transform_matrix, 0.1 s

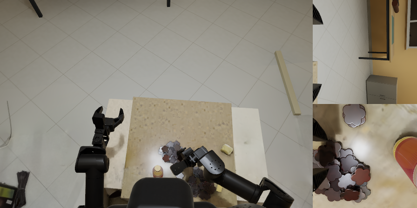R 357 -128 35, 22 20 -96, 81 50 29, 47. L 585 231 241, 96 -15 -25, -15 -99 1, 94. Camera 35 -4 1244, 49 1 -87, -3 -100 -2
right matrix: -0.538 0.815 0.216 0.357 0.841 0.502 0.203 -0.128 0.057 0.291 -0.955 0.035; gripper: 0.047
left matrix: 0.253 -0.149 0.956 0.585 -0.028 -0.989 -0.147 0.231 0.967 0.010 -0.254 0.241; gripper: 0.094

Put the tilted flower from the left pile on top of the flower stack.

right matrix: -0.518 0.828 0.216 0.359 0.852 0.478 0.214 -0.127 0.074 0.295 -0.953 0.034; gripper: 0.048
